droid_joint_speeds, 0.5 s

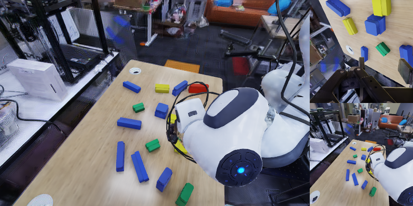R joints 39 0 2 -128 -48 99 76, 445 144 250, 26 -74 -62, 35 67 -65, 56. Camera 478 506 686, 8 -69 -72, -99 -16 5

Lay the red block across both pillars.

[-0.19, -0.04, -0.20, 0.06, 0.17, -0.02, -0.63, 0.35]
